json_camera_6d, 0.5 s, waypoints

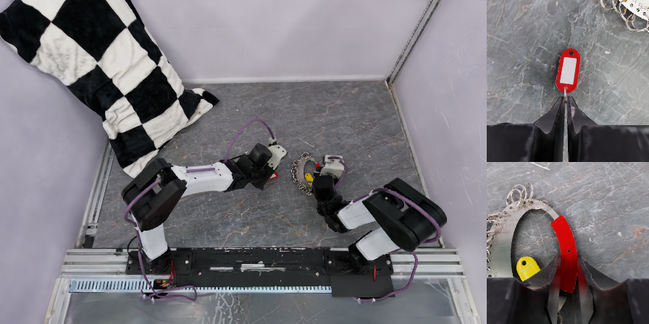R 271 49 1033, 15 -62 77, 99 14 -8, 18. L 77 55 1018, 52 -4 85, 67 63 -38, 1. Camera 956, -3 -48 -88
{"right": {"position": [0.271, 0.049, 1.033], "rotation": [0.053, -0.772, -0.634, 0.987, 0.136, -0.082], "gripper": 0.018}, "left": {"position": [0.077, 0.055, 1.018], "rotation": [0.525, -0.774, -0.354, 0.675, 0.632, -0.382], "gripper": 0.001}}

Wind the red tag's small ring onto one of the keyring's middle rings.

{"right": {"position": [0.271, 0.060, 1.041], "rotation": [0.025, -0.806, -0.592, 0.992, 0.094, -0.087], "gripper": 0.000}, "left": {"position": [0.064, 0.034, 0.992], "rotation": [0.246, -0.674, -0.697, 0.676, 0.634, -0.374], "gripper": 0.000}}
